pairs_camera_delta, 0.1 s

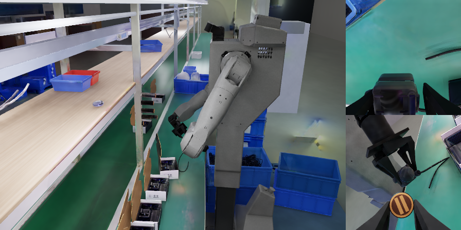R 78 148 2117, 34 52 -78, -78 62 6, 28. L 127 237 2022, -6 72 69, -56 55 -62, 50. Camera 1019, 0 -94 -34

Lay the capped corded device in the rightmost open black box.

R: position x=-2 y=+13 z=-42 rotation rx=-0.6 ry=+0.0 rz=+0.6 grip=-5 | L: position x=-17 y=-11 z=-23 rotation rx=+8.7 ry=+3.6 rz=+9.0 grip=-41
